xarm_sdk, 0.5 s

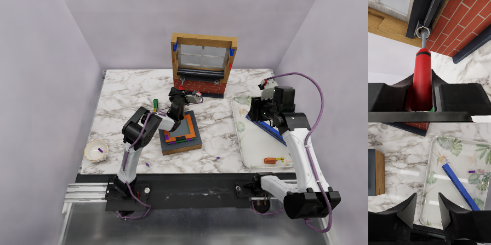R 286 -279 235, 73 15 -66, 20 -98 0, 43. L 514 83 118, 100 -6 -6, -8 -43 -90, 19. Camera -167 47 949, 50 -1 -87, -2 -100 0
right.set_servo_cartesian([286.5, -278.6, 235.5, -179.6, -48.4, 11.0])
right.set_gripper_position(435)
left.set_servo_cartesian([514.3, 82.6, 118.1, -94.0, -25.6, -92.0])
left.set_gripper_position(194)

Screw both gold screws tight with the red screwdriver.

right.set_servo_cartesian([286.4, -278.5, 235.5, -179.5, -48.4, 11.0])
right.set_gripper_position(429)
left.set_servo_cartesian([518.9, 87.0, 142.1, -94.5, 2.9, -95.6])
left.set_gripper_position(0)
